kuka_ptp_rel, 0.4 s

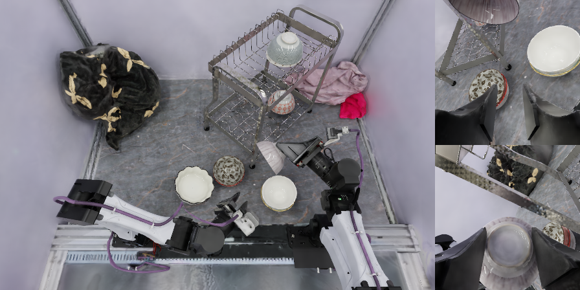R joints 0 30 15 22 -40 68, 226 -168 255, 75 65 10, 36 -28 -89, 57. L joints -103 76 36 27 -61 15, 75 -38 194, 74 -66 -11, -63 -64 -43, 31. Camera -170 9 954, 50 3 -87, 1 -100 -3

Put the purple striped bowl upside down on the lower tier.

R: PTP_REL {A1 -12.06, A2 11.05, A3 2.80, A4 9.29, A5 -11.18, A6 -8.52}
R: GRIP(16.2)
L: PTP_REL {A1 5.93, A2 2.89, A3 9.73, A4 -19.53, A5 7.41, A6 -7.64}
L: GRIP(31.8)
